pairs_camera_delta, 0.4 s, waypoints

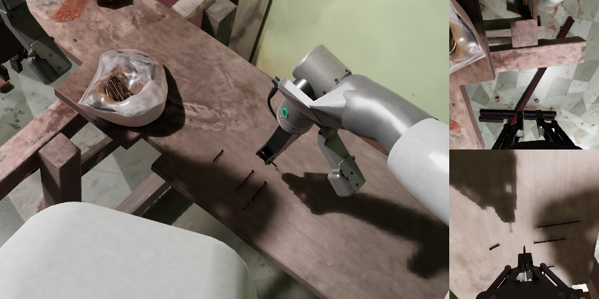R 77 14 980, -22 42 88, -68 57 -45, 1. L -336 -124 896, -17 49 86, -62 62 -47, 18. Camera 876, 17 -49 -86

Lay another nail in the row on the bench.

R: position x=-25 y=+3 z=-3 rotation rx=-5.7 ry=+14.1 rz=+26.3 grip=-1 | L: position x=+0 y=-1 z=+0 rotation rx=+0.0 ry=+0.0 rz=-0.1 grip=+1
